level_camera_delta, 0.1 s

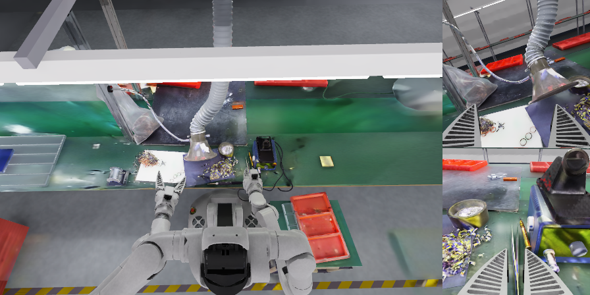R 145 1263 604, -2 56 83, 100 0 3, 25. L -264 1077 488, -1 34 94, 95 30 -10, 119. Camera 1306, -1 86 52, 100 2 0

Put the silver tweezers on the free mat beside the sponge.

R499516510500500500501
